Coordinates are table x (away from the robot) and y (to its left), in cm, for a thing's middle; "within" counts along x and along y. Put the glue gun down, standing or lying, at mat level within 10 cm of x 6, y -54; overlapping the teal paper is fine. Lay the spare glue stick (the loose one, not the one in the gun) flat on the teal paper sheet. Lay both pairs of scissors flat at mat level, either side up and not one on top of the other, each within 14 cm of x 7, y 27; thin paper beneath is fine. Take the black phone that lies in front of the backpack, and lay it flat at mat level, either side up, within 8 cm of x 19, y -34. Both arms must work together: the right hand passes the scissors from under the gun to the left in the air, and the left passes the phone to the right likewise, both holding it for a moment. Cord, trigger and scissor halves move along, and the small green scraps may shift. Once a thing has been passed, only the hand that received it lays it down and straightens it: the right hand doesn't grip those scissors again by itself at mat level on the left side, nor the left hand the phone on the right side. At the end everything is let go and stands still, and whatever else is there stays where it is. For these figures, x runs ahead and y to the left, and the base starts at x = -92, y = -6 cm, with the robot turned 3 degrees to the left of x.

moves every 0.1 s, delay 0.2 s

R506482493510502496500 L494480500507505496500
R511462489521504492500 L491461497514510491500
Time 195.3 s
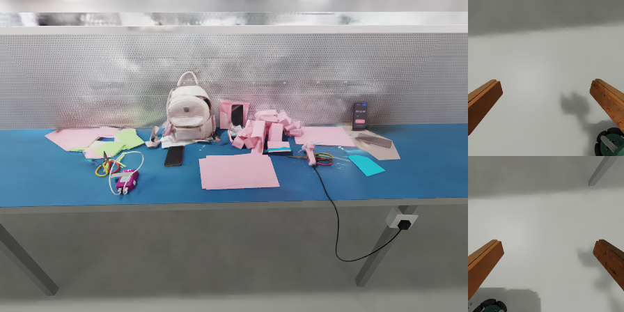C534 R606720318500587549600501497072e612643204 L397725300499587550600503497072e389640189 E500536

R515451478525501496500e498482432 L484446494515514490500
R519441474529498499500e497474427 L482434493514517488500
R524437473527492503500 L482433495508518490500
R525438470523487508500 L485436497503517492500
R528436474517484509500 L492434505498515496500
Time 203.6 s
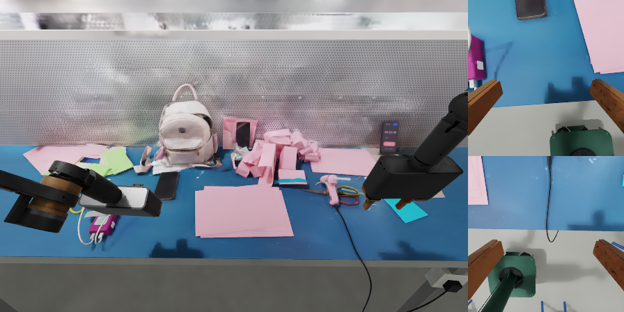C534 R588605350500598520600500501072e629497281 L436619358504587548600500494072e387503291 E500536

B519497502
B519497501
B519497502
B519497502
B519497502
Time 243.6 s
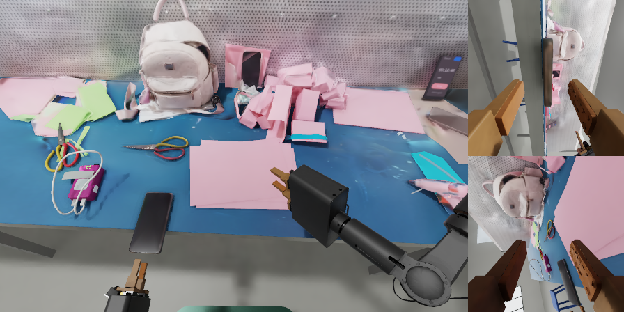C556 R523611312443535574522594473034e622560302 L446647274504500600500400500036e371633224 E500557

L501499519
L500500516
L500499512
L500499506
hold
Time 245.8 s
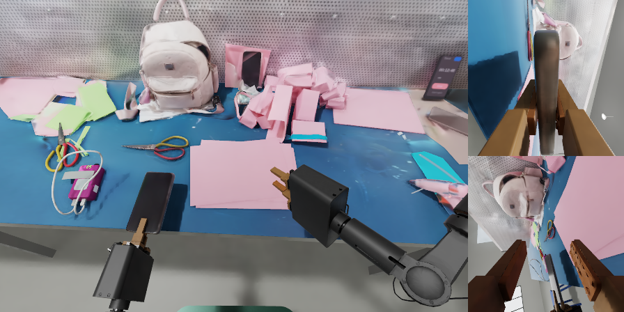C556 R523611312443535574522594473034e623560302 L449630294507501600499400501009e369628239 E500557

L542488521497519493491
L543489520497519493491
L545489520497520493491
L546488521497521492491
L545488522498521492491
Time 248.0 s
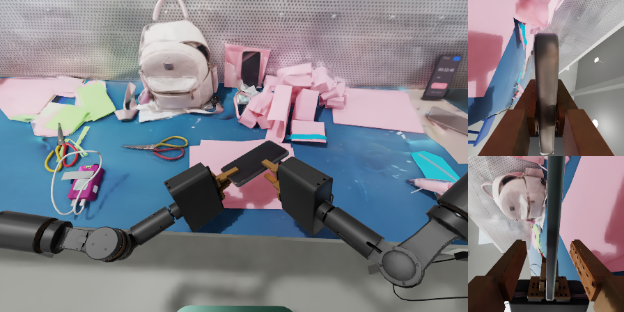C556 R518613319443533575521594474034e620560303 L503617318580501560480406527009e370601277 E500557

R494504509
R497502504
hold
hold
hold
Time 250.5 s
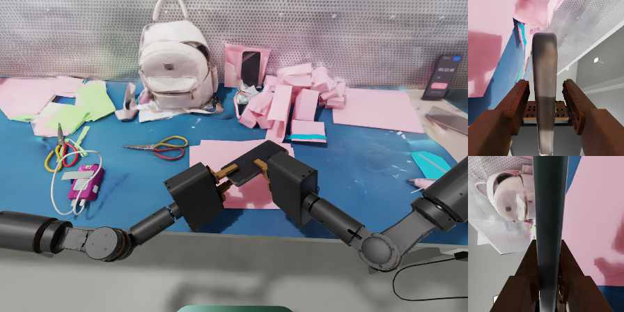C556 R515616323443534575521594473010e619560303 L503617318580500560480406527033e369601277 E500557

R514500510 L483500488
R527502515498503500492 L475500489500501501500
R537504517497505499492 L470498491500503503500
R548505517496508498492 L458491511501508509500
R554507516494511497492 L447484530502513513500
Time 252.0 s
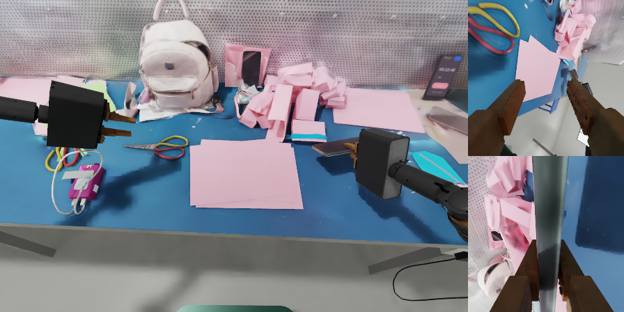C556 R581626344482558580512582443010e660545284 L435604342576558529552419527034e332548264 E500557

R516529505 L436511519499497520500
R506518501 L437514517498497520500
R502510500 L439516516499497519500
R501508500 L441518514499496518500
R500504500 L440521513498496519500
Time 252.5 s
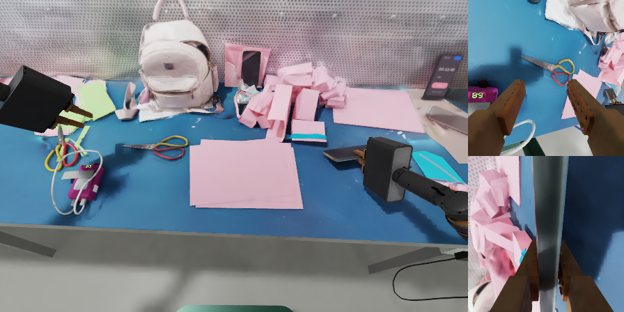C556 R592639347486559579511581442009e663549282 L399611352546584530578446532034e332539263 E500557

L439524512498496519500
L442527511497497520500
L445530510496497521500
L460533507496498519500
L472537503495499517500
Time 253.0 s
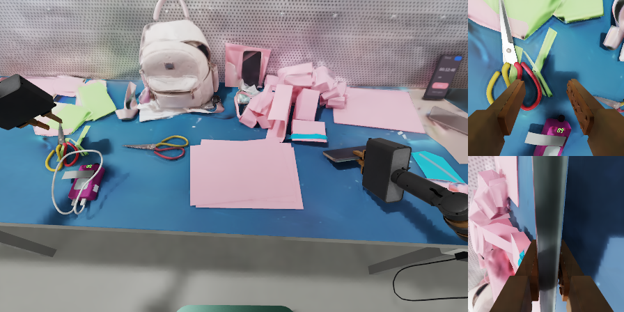C556 R592640347486559580510581442009e663550282 L366624360509595528590479539034e336536268 E500557

L486522501496499510500
L498505500
hold
hold
hold
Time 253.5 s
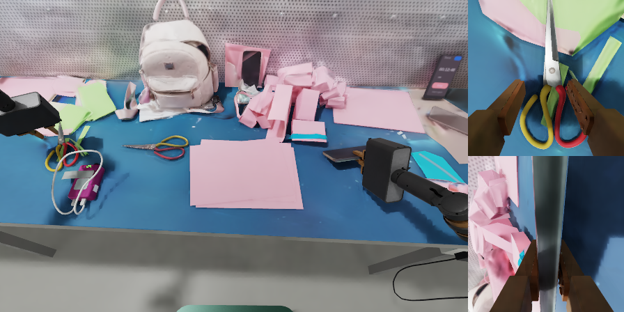C556 R592640347486559580510581442009e663550282 L355636361489597522591501542034e343538276 E500557

R500500500500500500538 L501510503500498499500
R500500499500501500538 L502519506501496499500
R500501499500501500529 L502522505
R500501498500500500518 L500521505499499500500
R501501495500500500506 L499517504
R502502493 L499514502
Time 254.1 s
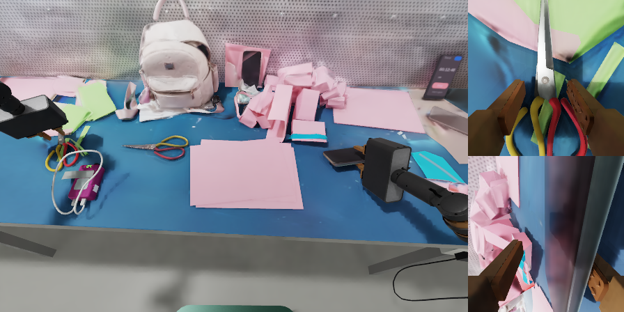C556 R592640347486558580510581443043e663550282 L356642364490597523589499546034e345541279 E500557

R502502489 L499508501
R503502486 L500502500
R503501483 L500500500
R503500482
R504496481
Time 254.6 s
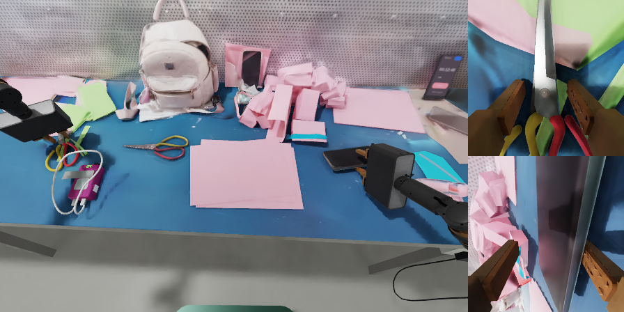C556 R592640342486558580511582443046e664551280 L356646365489597522589499546034e347543281 E500557

R504492481
R503479484
R503467486
R503460490
R503457493
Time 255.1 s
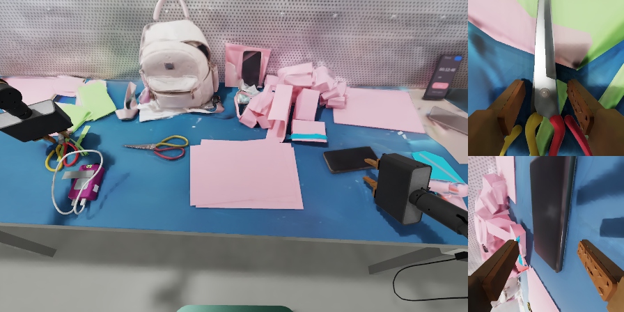C556 R594634332486558580511581443046e668549276 L356646365489597522589499546034e347543281 E500557

R502467496
R501479497
R501490498
R501498500
hold
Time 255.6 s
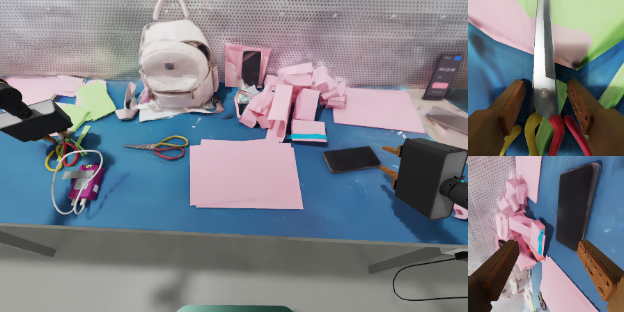C556 R595617329486558580510581443046e673539269 L356646365489597522589499546034e347543281 E500557

hold
L500500500500500500466
L500500500500500500466
L500500500500500500476
L500500500500500500480
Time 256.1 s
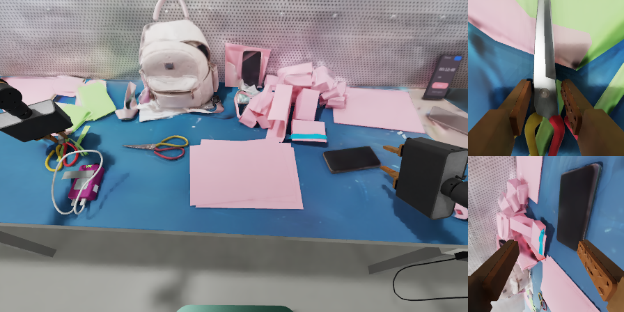C556 R595617329486558580510582443046e673539269 L356646365489597522589499546022e347543281 E500557

L500500500500500500480
L500500500500500500480
L500489500
L500477500
L503460500
L505447500
L509439500
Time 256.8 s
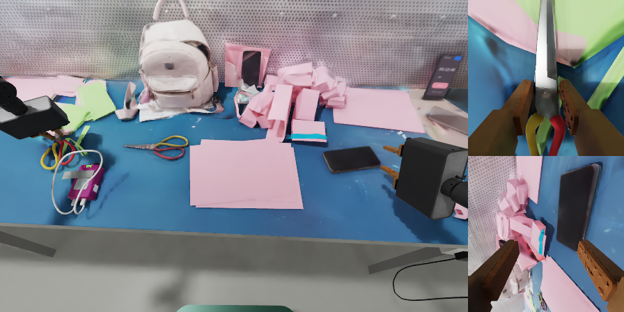C556 R595617329486558580510581443046e673539269 L356638364489597521589501546021e346538279 E500557

L514436500
L525446496502498500490
L534457492502497500490
L547475485500496500490
L558488482500493500490
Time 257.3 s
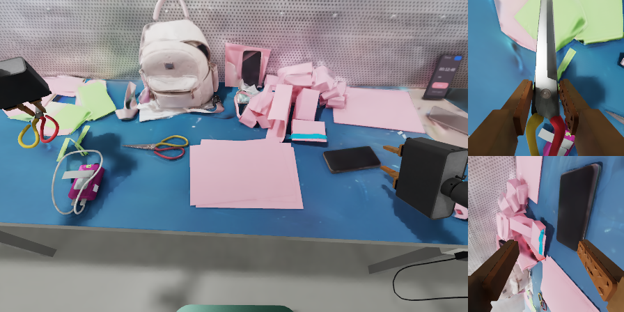C556 R595617329486558580510581443046e673539269 L365611361489597522588500548021e347525276 E500557

L564495479500494500490
L566498477500494500490
L565500477500493501490
L563500478500493501490
L563502478500494500490
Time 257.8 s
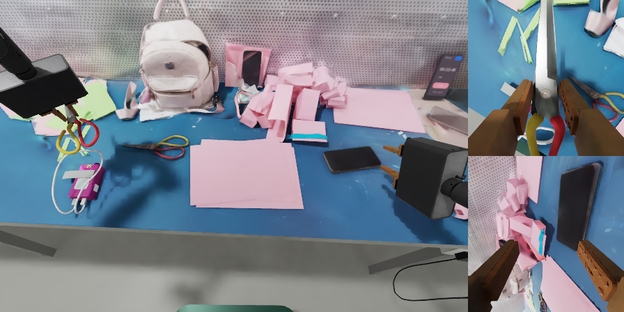C556 R595617329486558580510581443046e673539269 L401606349486597520579499561021e361515281 E500557

L562504478500494500490
L552516480500495501490
L543528483500496501490
L530544484500497500490
L520556486500497500490
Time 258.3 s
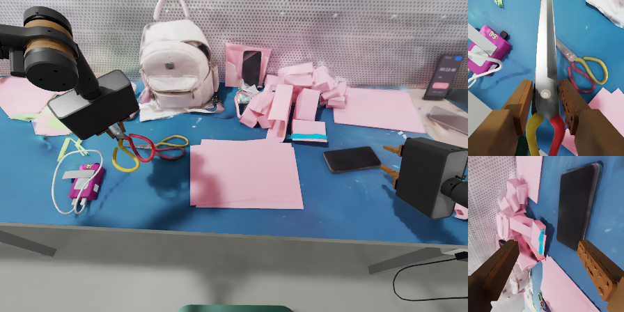C556 R595617329486558580510581443046e673539269 L431612338484597518571499571021e382513289 E500557

L513562487499497501490
L512564488
L506545491499499500490
L502524495
L501514499
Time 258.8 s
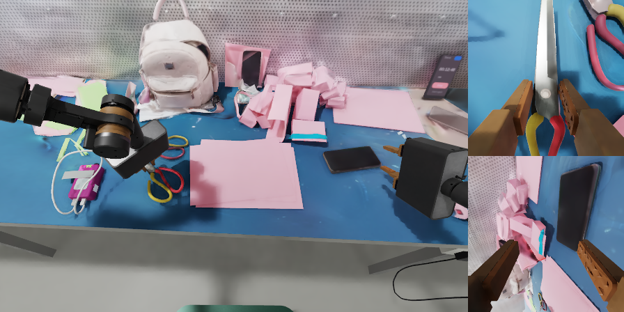C556 R595617329486558580510581443046e673539269 L439640333483597517568499573021e393524297 E500557

L500511500
L499506500
hold
hold
hold
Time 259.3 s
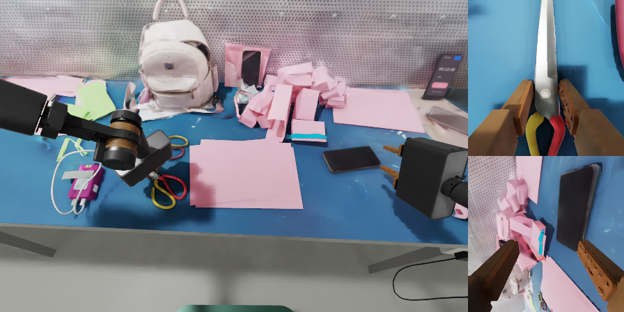C556 R595617329486558580510581443046e673539269 L439646332483597517568499573021e395529298 E500557

L500500500500500500516
L500500500500500500516
L500499500500500500511
L500497500
L500486500
L500475500
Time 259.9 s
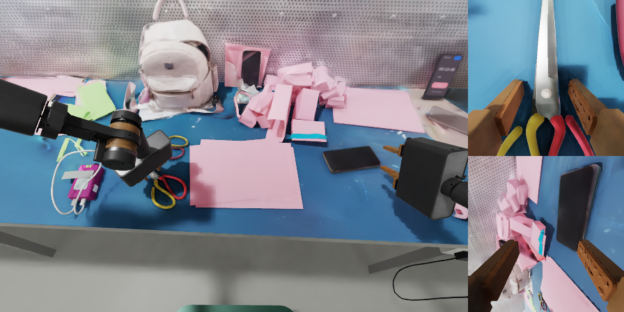C556 R595617329486558580510581443046e673539269 L439646332483597517568499573036e395528298 E500557

L501463489
L501456478
L501457474
L501461471
L500473479
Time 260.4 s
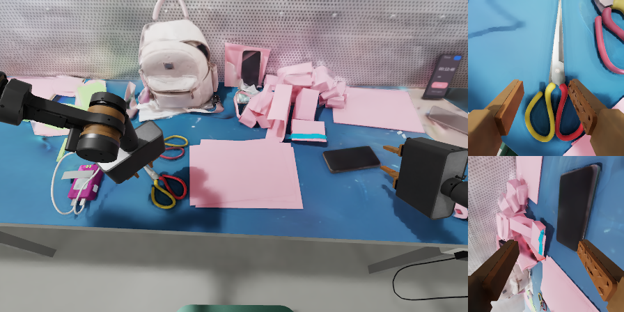C556 R595617329486558580510581443046e673539269 L439630325482597517568500574036e391518294 E500557

L500483488
L500491495
L500497500
L500499500
hold
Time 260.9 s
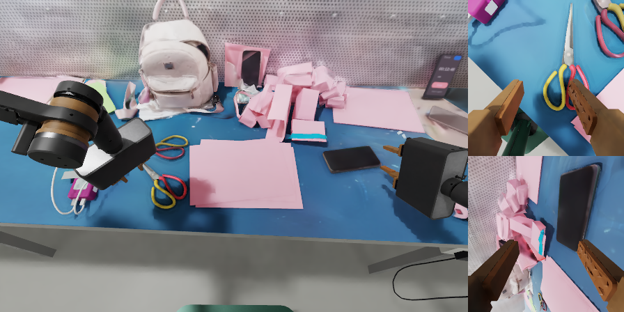C556 R595617329486558580510581443046e673539269 L439620317482597517568499574036e388509289 E500557

hold
hold
hold
hold
hold
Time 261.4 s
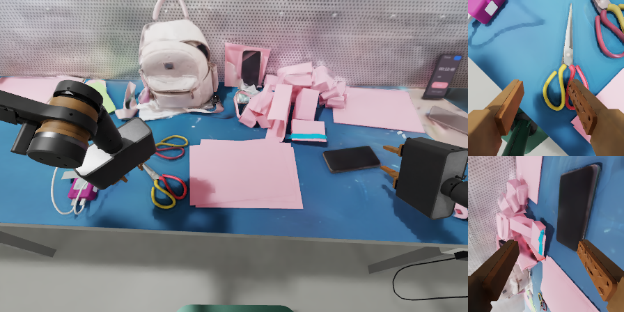C556 R595617329486558580510581443046e673539269 L439620317483597517568499574036e388509289 E500557

hold
hold
hold
hold
hold
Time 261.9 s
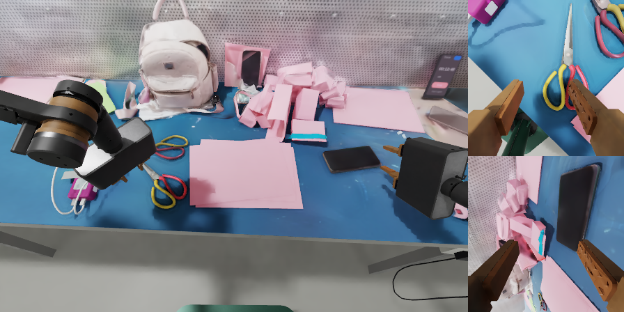C556 R595617329486558580510581443046e673539269 L439620317483597517568499574036e388509289 E500557

hold
hold
hold
hold
hold
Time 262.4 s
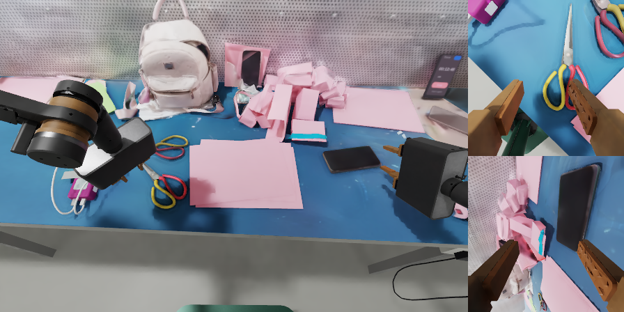C556 R595617329486558580510581443046e673539269 L439620317483597517568499574036e388509289 E500557

done
